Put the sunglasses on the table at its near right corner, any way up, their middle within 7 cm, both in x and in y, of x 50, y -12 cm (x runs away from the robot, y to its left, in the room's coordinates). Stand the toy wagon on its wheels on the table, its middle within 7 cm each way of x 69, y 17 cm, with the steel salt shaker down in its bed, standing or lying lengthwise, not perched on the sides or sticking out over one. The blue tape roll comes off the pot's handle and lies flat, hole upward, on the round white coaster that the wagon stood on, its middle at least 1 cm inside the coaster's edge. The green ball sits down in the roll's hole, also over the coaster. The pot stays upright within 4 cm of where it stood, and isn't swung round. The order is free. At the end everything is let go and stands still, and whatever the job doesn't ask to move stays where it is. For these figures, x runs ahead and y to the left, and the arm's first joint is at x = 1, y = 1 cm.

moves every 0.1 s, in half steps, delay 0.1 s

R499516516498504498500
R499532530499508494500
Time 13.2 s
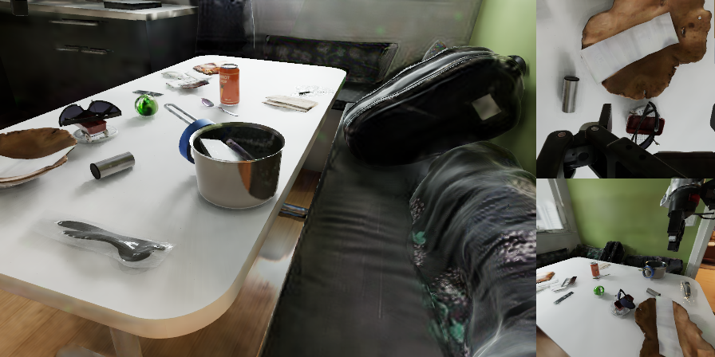C530 R395518396476597507415476546088e363410291

R499552553497512491500
R499566565496516489500
R501568569494516487500
R504568576494516487500
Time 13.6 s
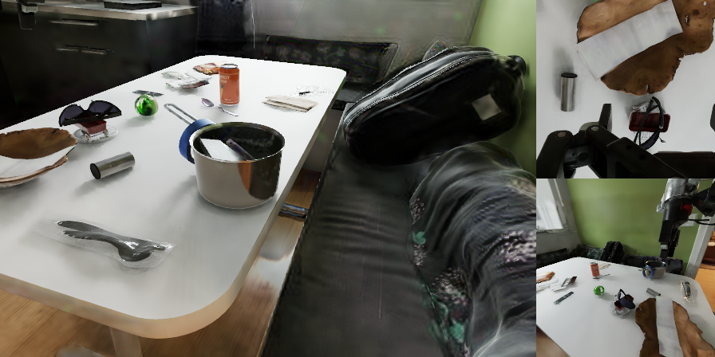C530 R394526403480598507417479552088e366411298

R504566582494516487500
R506564582496516487500
R506566584496518487500
R506568586496518487500
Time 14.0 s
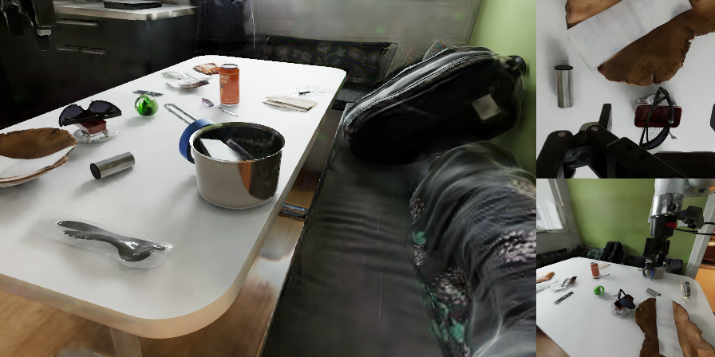C530 R394535411486599506420485558088e369414307

R504566584496518487500
R504568586496518485500
R506570586498518486500
R506568584498518486500
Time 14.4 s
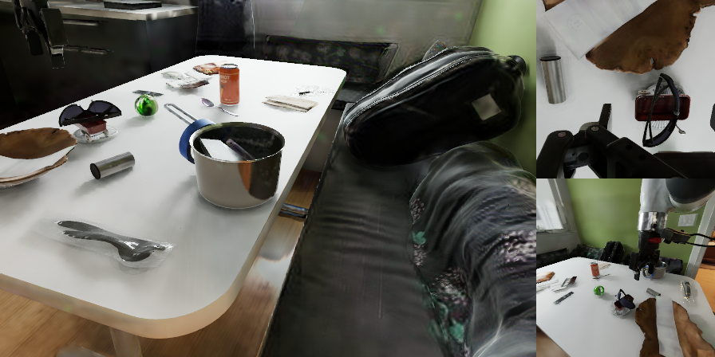C530 R393546422494600506425492565088e373420319

R508566583498518488500
R511560577498516488500
R513552569500514488500
R512542561500512490500
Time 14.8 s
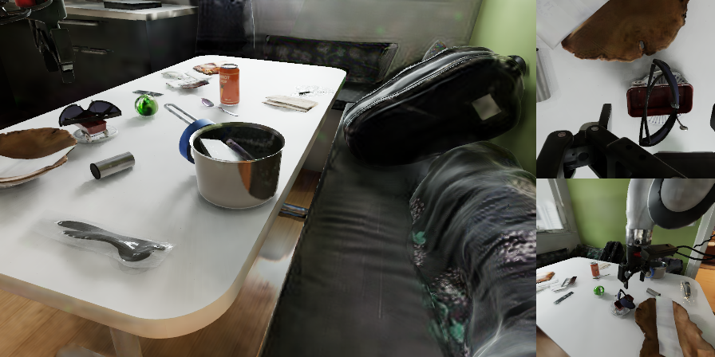C530 R392554430498600505429495571088e374425328

R512532551500510490500
R511524544501508492500
R512520538501508492500
R511518532501506492500
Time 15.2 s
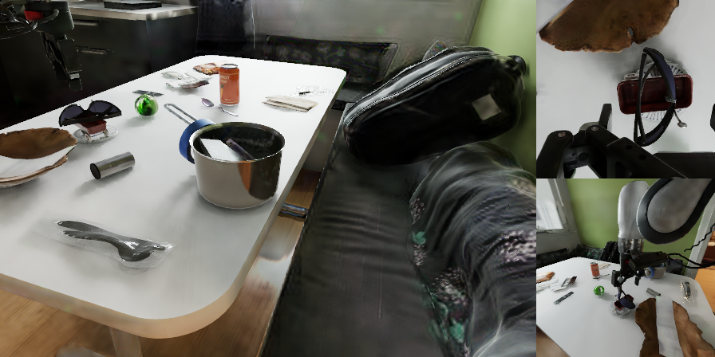C530 R392560436501600505433497574088e374430334

R511516530501506492500
R509514528501504492500
R509514528501504494500
R510514526499504494500
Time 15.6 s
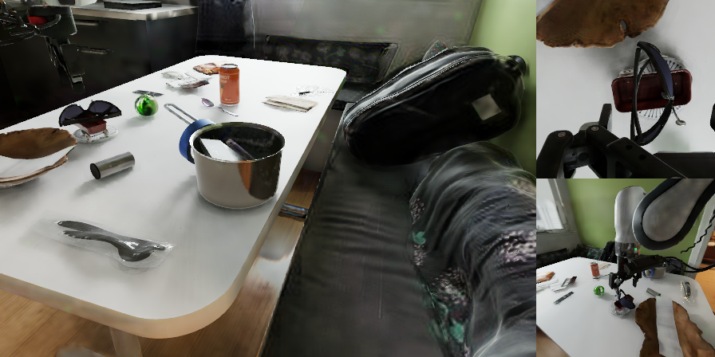C530 R392562438503600505434498575088e374432337

R510510522499504494500
R511506518499502494500
R510502514
R510500512
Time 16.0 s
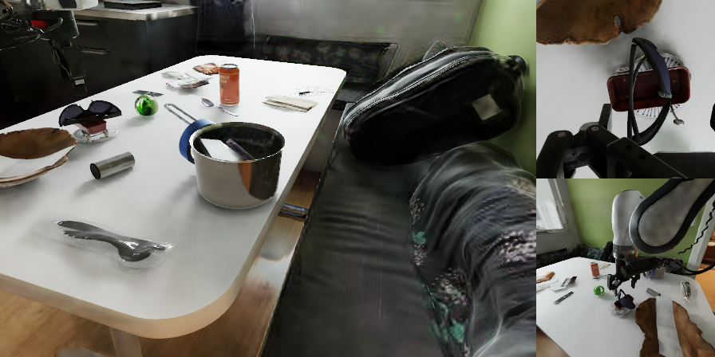C530 R393564440504600505435499576088e374434339

R509498510
R509498510
R507500507
R504500503
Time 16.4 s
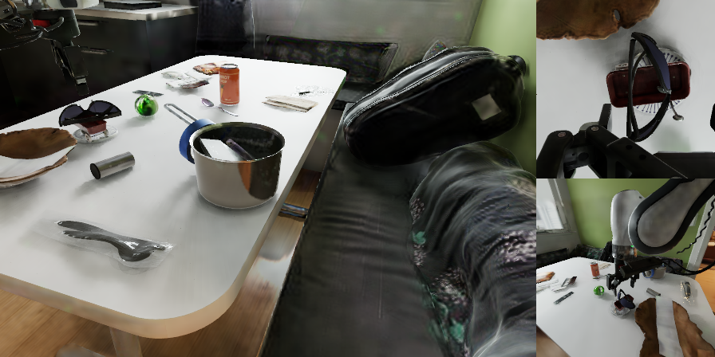C530 R393563442505600505435499576088e373434339

hold
hold
hold
hold
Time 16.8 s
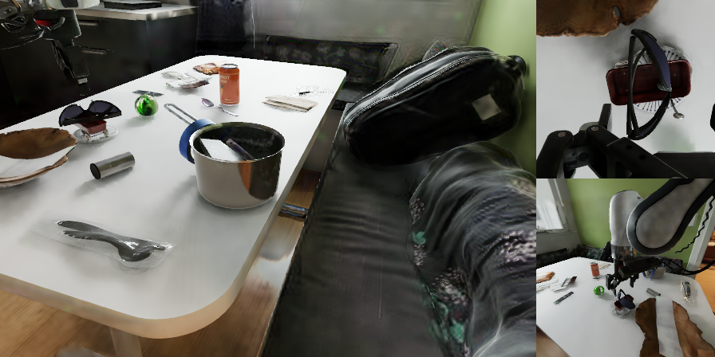C530 R394564442506600505435500576088e373435340

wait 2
R500520502500502500500
R501540504
R503560507
R504572511
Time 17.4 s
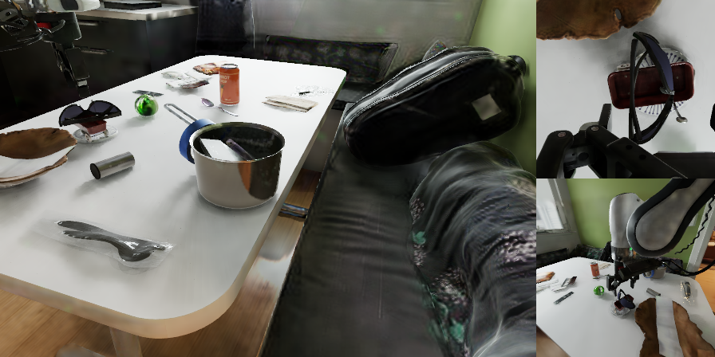C530 R394566441506600503436501577088e373436341

R504566513
R504556515
R504540515
R504528515506502499500
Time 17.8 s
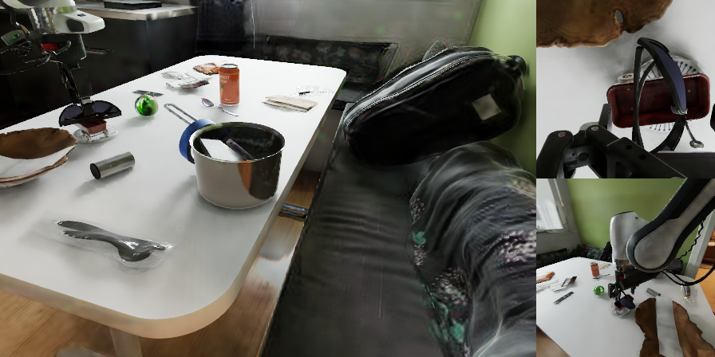C530 R394576441506600502436502577088e374441345

R504518515506502499500
R502514512
R502508512
R502504511
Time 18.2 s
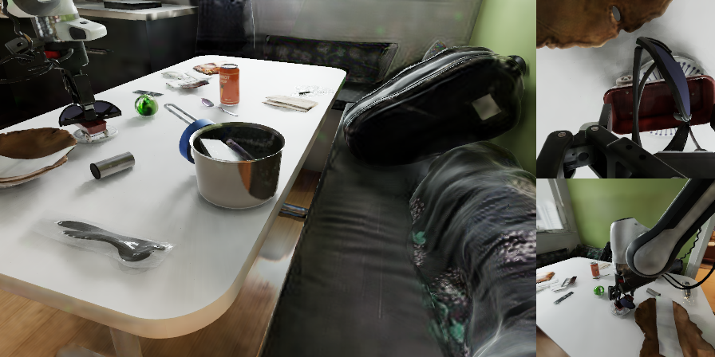C530 R394578441506600503437502577088e374443346

R502502511
R501502508
R501502508504500501460
R501504506504500501460
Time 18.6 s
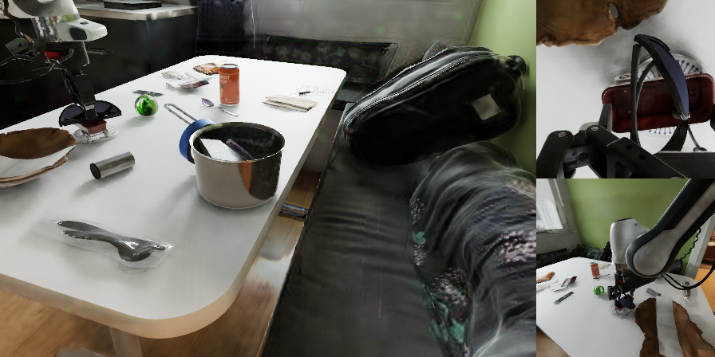C530 R394578442506600504437501577085e374443346

R500504502502500500460
R500502502502500500460
R500500500500500500460
R500498498500500500460
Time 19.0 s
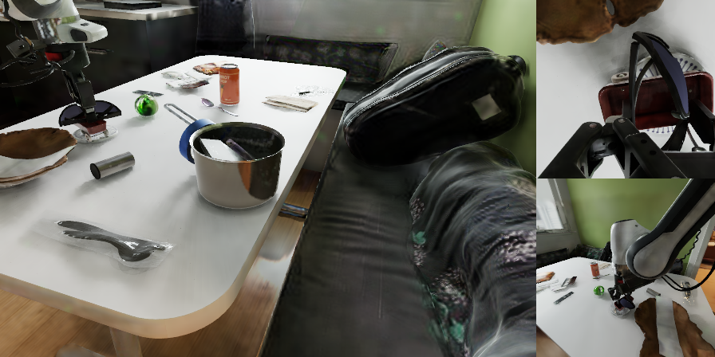C530 R394579443506600505437500577053e374444347

R500498498500500500460
R500498498500500500460
R500498498500500500460
hold
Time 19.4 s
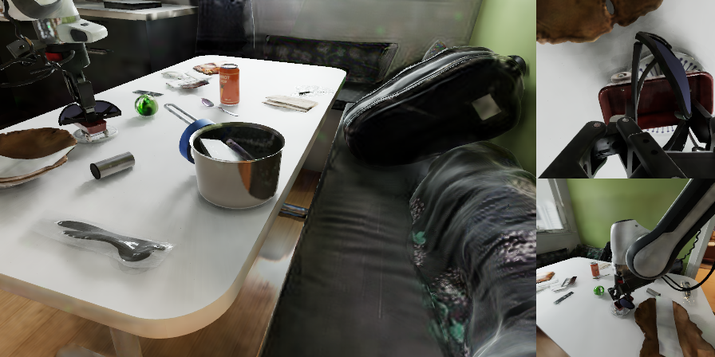C530 R395579443506600505437500577051e374443346

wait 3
R503474492
R508450487500502500490
R524450464500508502490
R539456438498514502490
R549470411497518504490
R535480423497516504490
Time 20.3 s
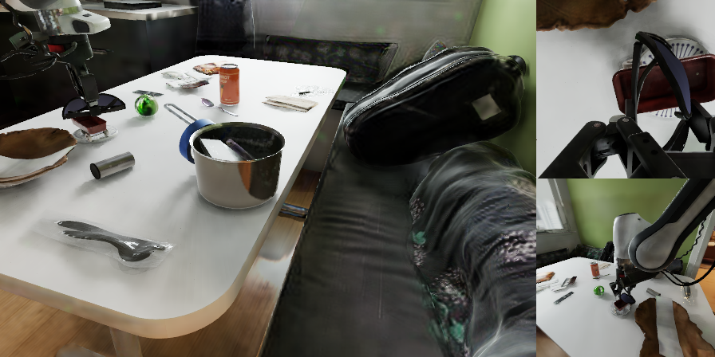C530 R400574441508600505439500579051e375440344

R533488422499516506490
R531492422499518506490
R539494415501520506490
R530492430501516504490
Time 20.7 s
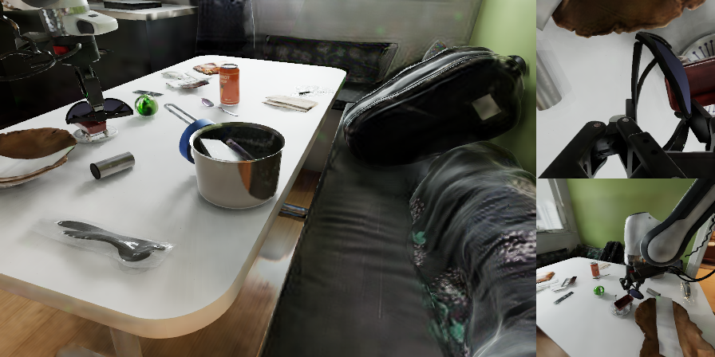C530 R407574431508600503446501584051e377436340

R530492428501516504490
R533492426501518504490
R538492419501522504490
R530490432501518504490
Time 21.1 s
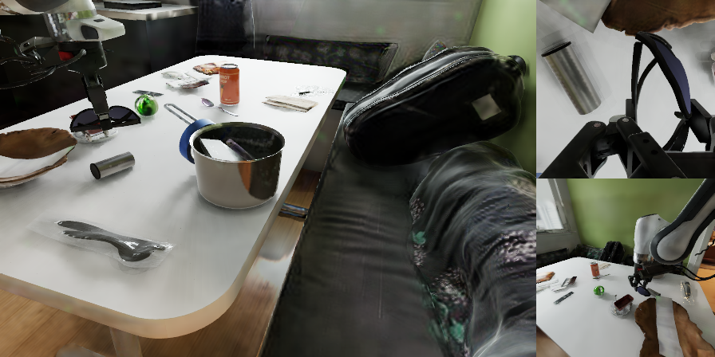C530 R415575421508600502453502588051e379433337

R532490430503518505490
R532492428503518505490
R540492419503520505490
R529492434501516504490
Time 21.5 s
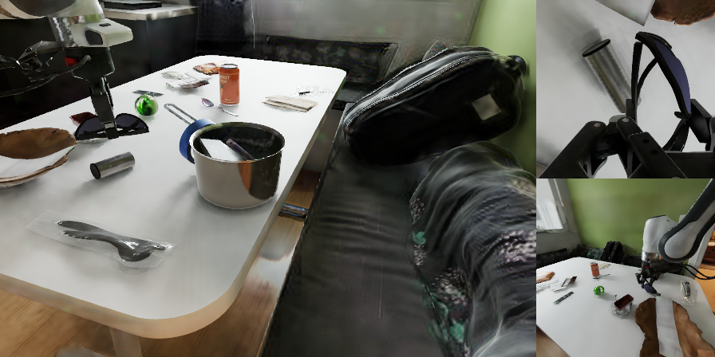C530 R422575412508600502461502592051e380431333

R531492434501516504490
R532492432503516505490
R539492423503520505490
R529492436503514505490
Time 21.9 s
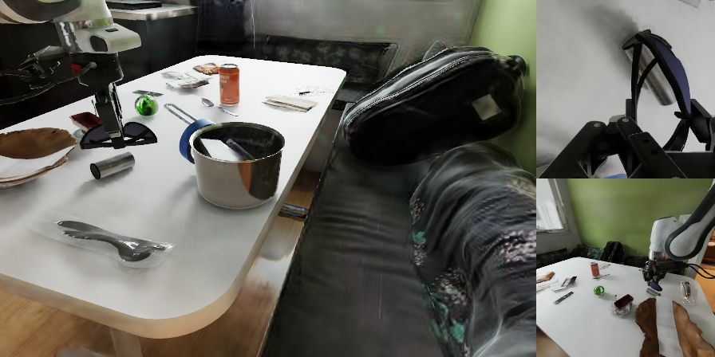C530 R431576401508600501470502596051e383429330

R533492435503514505490
R534492433504514503490
R541492426504516503490
R531492438504512503490
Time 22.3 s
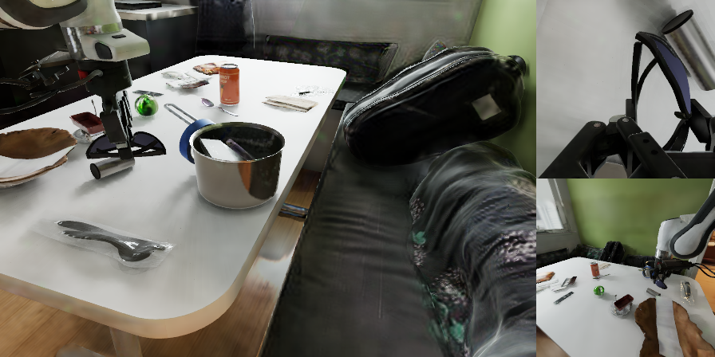C530 R438577392509600500479501598051e385428327

R533492437503512505490
R536492433503514505490
R543494426504516503490
R532492441502512502490
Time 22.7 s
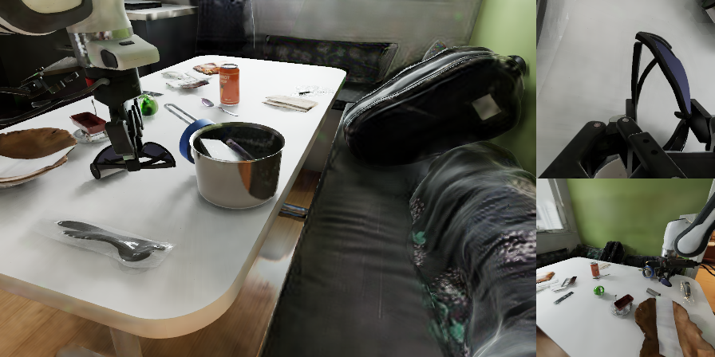C530 R444577383508600500487501599051e387427325

R533496439502512502490
R535500439504512503490
R544504432504514503490
R534502445504510503490
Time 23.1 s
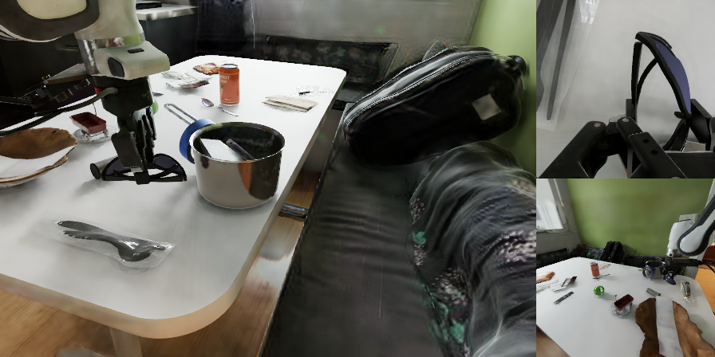C530 R452578373509600499496501600051e390427323

R531520459504506503490
R525534474
R521546481504502503490
R516546489
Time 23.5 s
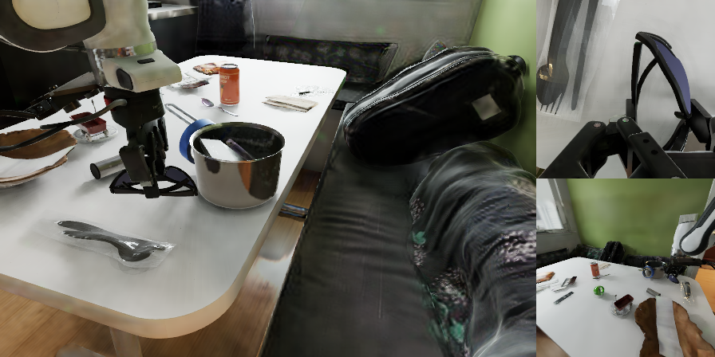C530 R457580367509600499500501600051e393428322

R515544496
R515538507
R514534511
R512530510
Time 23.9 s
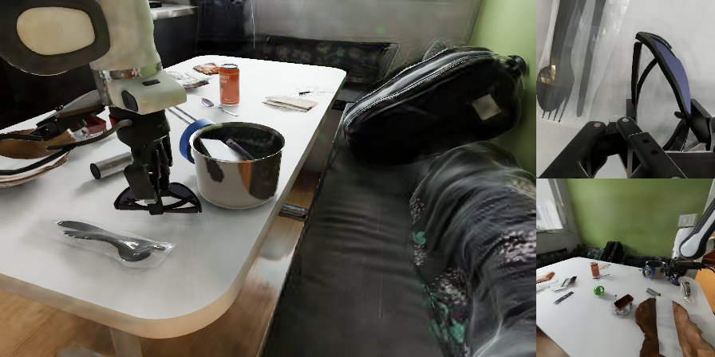C530 R459585365509600499501501600051e396431324

R511528510
R509528510
R507524509
R504522511
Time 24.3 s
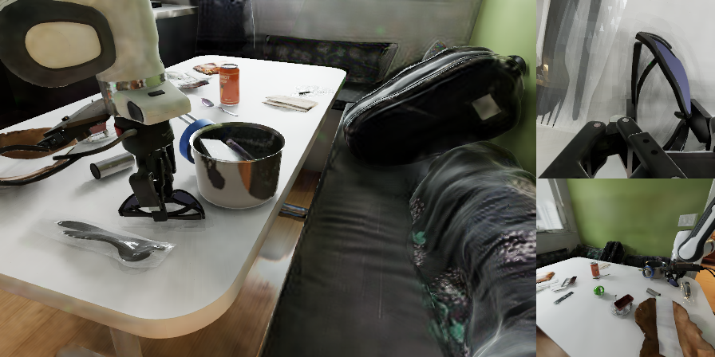C530 R460589365509600499501501600051e398434326

R504520511
R504516511
R505512509
R505508509
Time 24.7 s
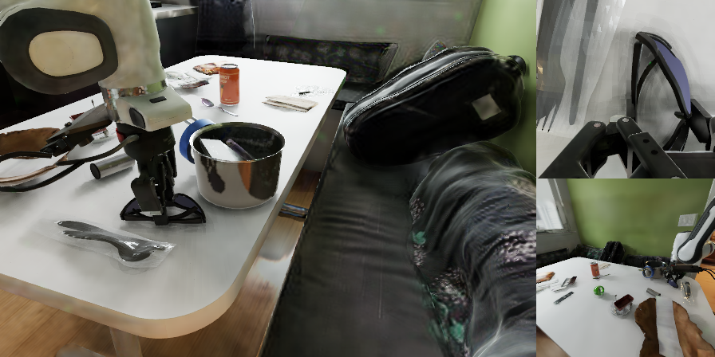C530 R460590365509600499500501600051e399435326

R503506509
R503506507
R501504504
hold
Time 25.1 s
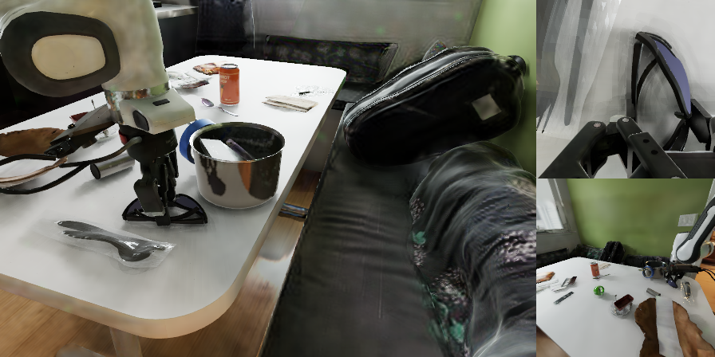C530 R461591366508600500500500600051e400435326

hold
hold
hold
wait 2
R498500498500500500516
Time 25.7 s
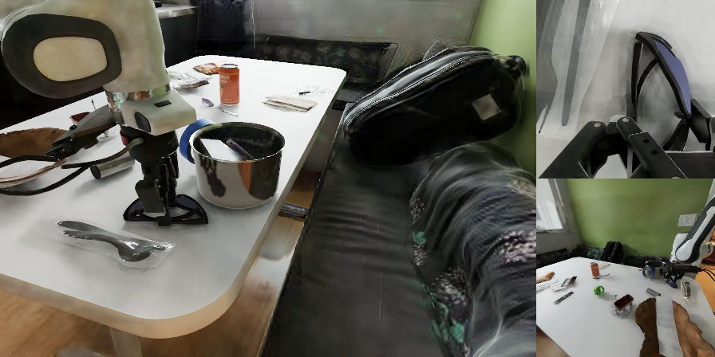C530 R461591366507600500500500600051e401436326

R498500498500500500516
R498500498500500500516
R498500498500500500509
R498500498
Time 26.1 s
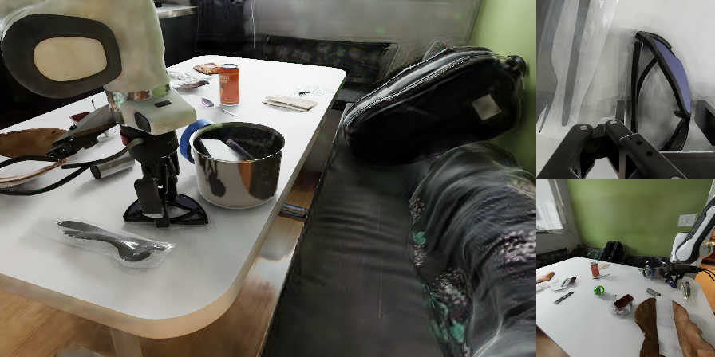C530 R461591366507600500500500600067e400435326

R498500498
R498500498
R498500498
R498500498
R498500500
R498500498
R498474500
R496450499
R489410504500504500500
R479376507500510502500
R455388527497516504500
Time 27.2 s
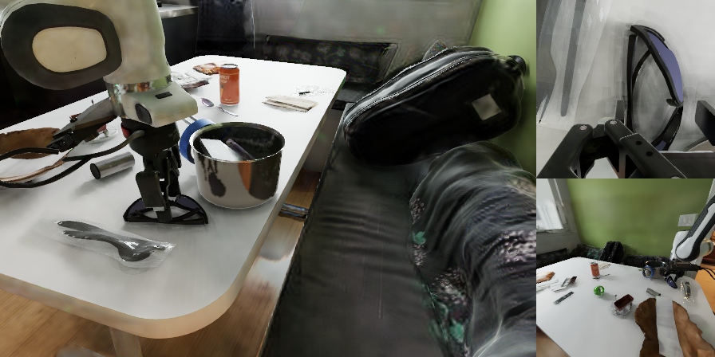C530 R462587367508600501500499600067e399433325

R434416546499520504500
R419448557497522506500
R437476536495518503500
R443488535495518503508
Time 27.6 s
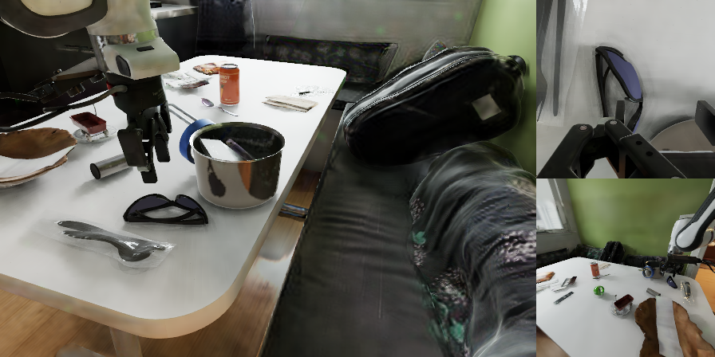C530 R454575376507600503507497600067e390427322

R447490538495520503508
R443488549495522503505
R457488539496518501500
R456488547496518501500
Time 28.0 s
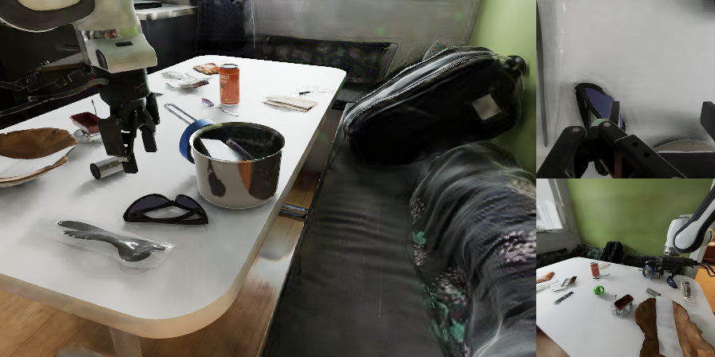C530 R445575384506600502516497599075e386426325

R455488553496520501500
R449490564495522503500
R463492551496518501500
R462494555496520501507
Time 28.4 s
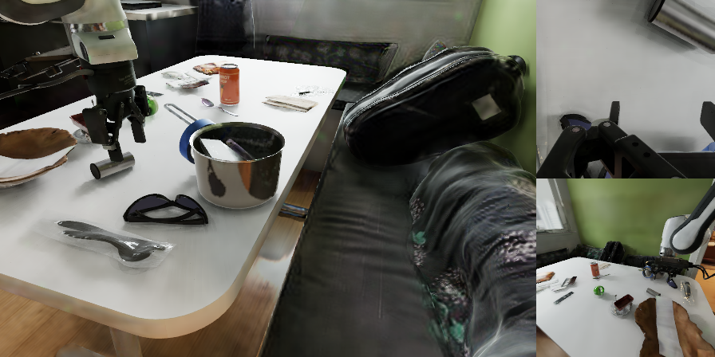C530 R438574391505600502523497597075e383427327

R460498558496522501507
R452500567495524503505
R464500555495518503500
R462500558496518501500
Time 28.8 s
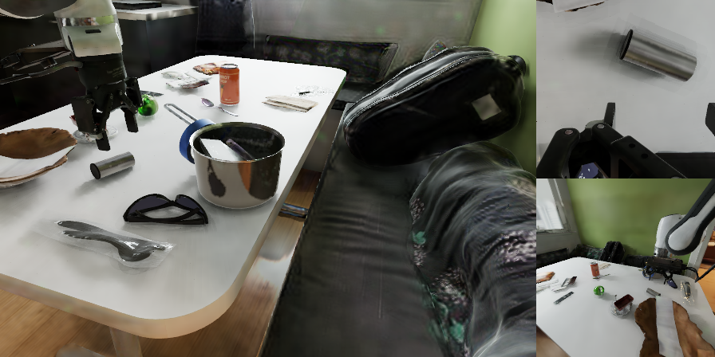C530 R430574399504600503530496595082e380427329

R459500562496520501500
R450500571496524501500
R462500555494520501500
R462500558494520501505
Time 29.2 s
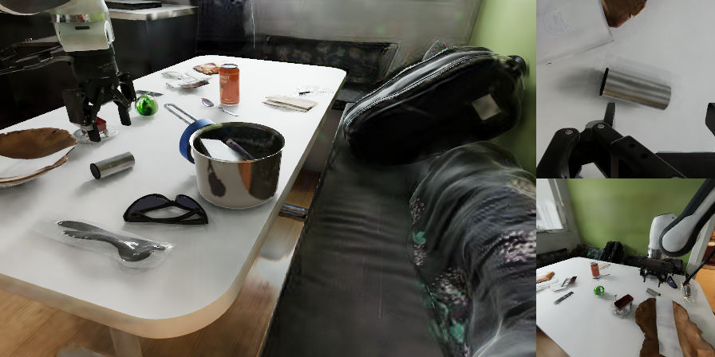C530 R423574407503600503538496593082e377429332

R459500562494522501505
R454498571496524501500
R464500557496518501500
R462500558496518501500
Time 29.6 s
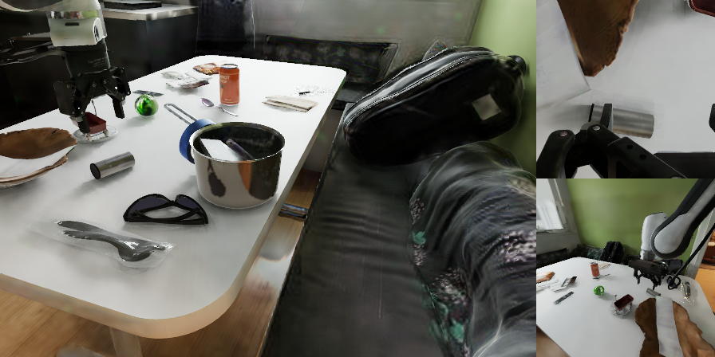C530 R416573416502600502545497589087e374431336

R459498562494520501500
R451496573494524501500
R462498558496520501500
R461498560496520501500
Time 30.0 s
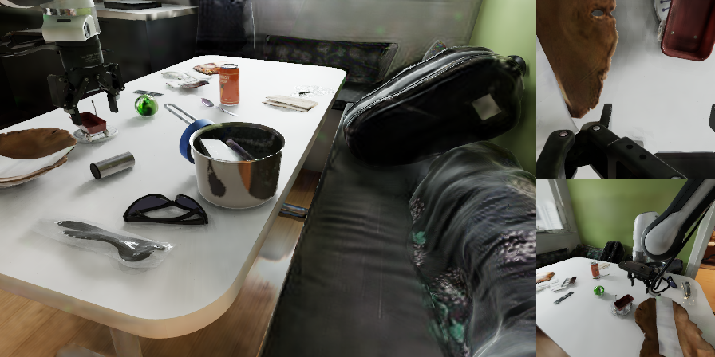C530 R407573426500600502552498585087e371434339

R464498555494520499500
R466496555494518499500
R467496553494516499500
R474498544494514499500
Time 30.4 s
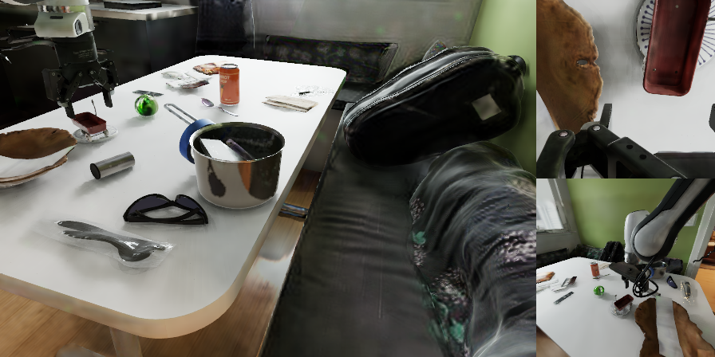C530 R402573432500600502557498582087e368436342

R482498537494514499500
R487498530494514499500
R489498527496512499500
R490498523496510499500
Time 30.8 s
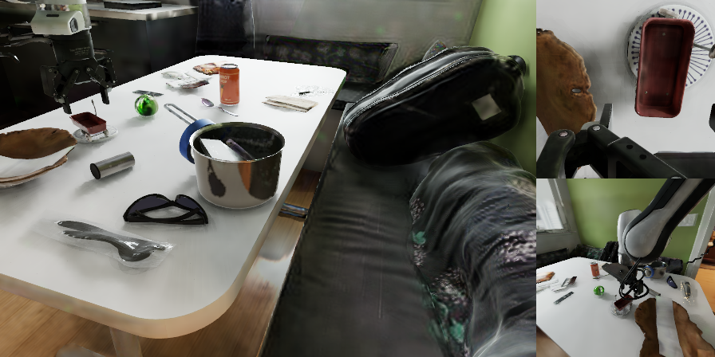C530 R398573437499600502561499579087e367439344

R488496520494510499500
R488496520494510499500
R486496522494510497500
R491496519494508497500
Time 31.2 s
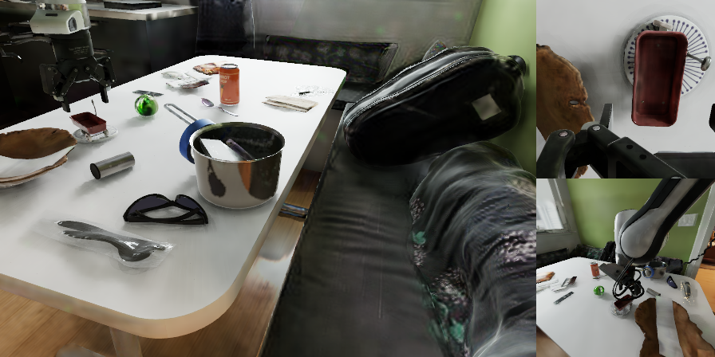C530 R397573439499600502563499578087e366440345

R494498513494508497500
R499498508494506497500
R501498504494506497500
R501496504494506497500
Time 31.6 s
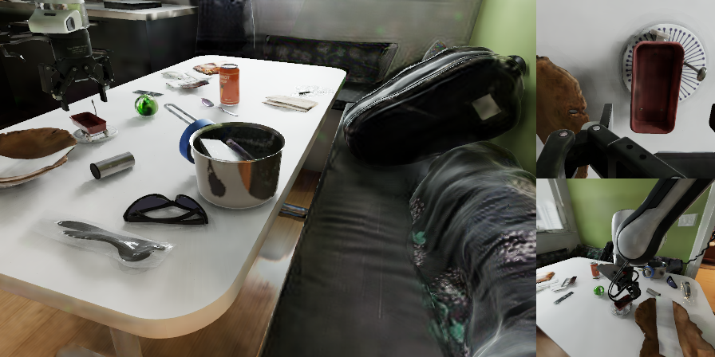C530 R396573441499600502563499577087e366441346

R501496504494506497500
R501496506
R501498504
hold
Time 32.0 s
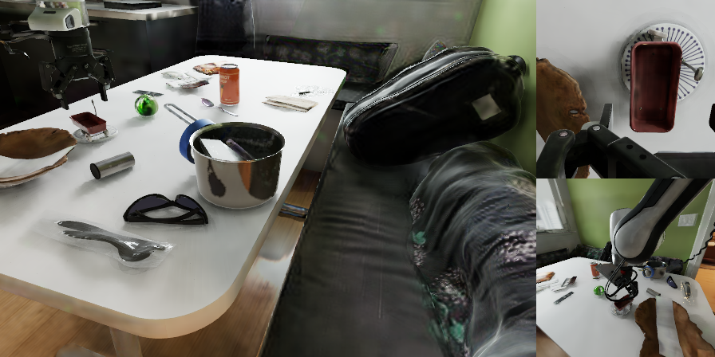C530 R395572441499600500565500576087e365441346

hold
R502502498
R502500498
hold
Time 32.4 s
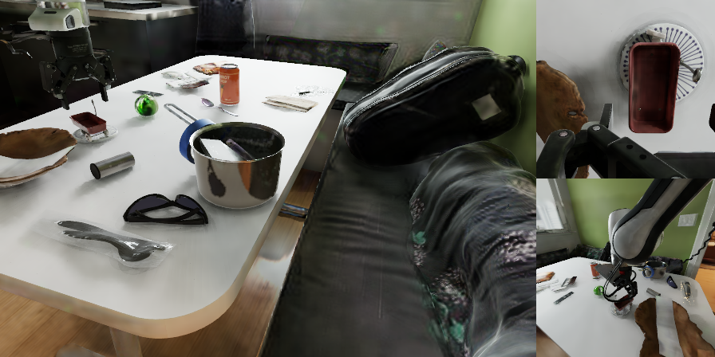C530 R396572441500600500566500576087e364442347

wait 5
R503520496
R503542496
R503558496
R502566500
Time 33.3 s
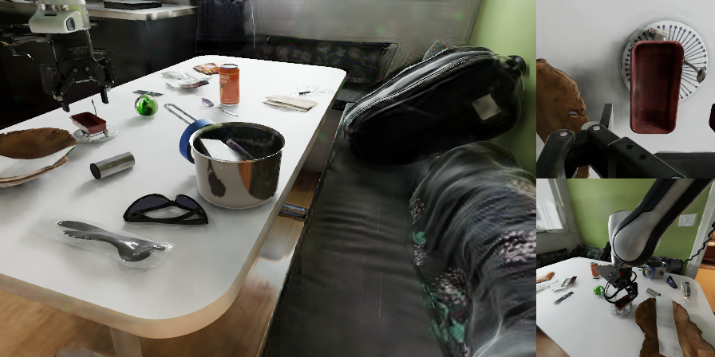C530 R396576440500600498565501576087e364443348

R501556506
R500544512506500503500
R500530514506500503500
R498522514508500503500
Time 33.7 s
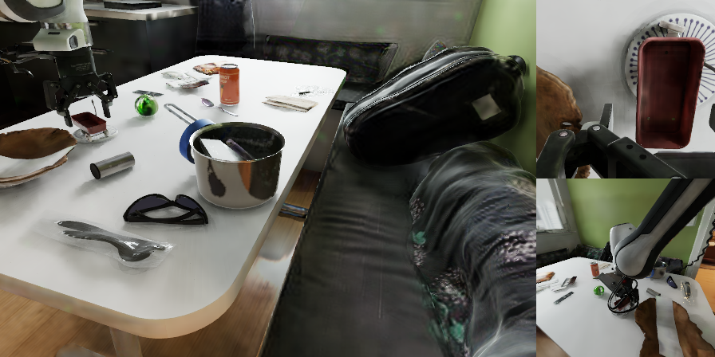C530 R396583439502600497565501576087e364447350

R498514514507500505500
R496510513507500505500
R496506512505500505500
R496506512505500505500
